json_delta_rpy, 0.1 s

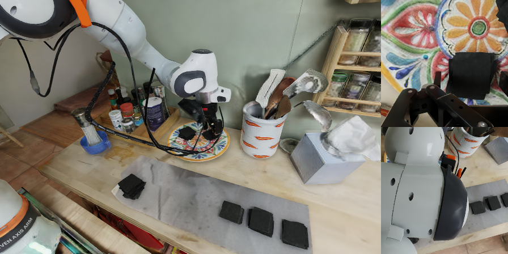R 615 -264 25, 5 -5 -100, 52 85 -1, 76. Camera 34 -536 524, 68 44 -58, 49 -87 -7

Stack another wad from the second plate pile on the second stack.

{}
